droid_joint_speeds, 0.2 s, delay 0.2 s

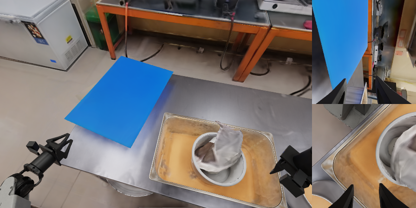R joints -31 -100 60 139 0 -4 63, 252 -322 303, -13 20 -97, 83 56 0, 32. L joints -37 27 25 -109 120 35 -5, 415 435 214, 89 -38 -26, 24 -11 96, 38. Torso joints -107. Base. Head 0 55. Camera 161 59 832, 57 0 -82, 0 -100 -1

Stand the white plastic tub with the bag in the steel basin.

[0.00, 0.00, -0.02, -0.01, -0.01, 0.01, 0.00, 0.64, 0.00, 0.00, 0.00, 0.00, 0.00, 0.00, 0.00, 0.56, 0.000, 0.000, 0.000, 0.00, 0.00, 0.00]
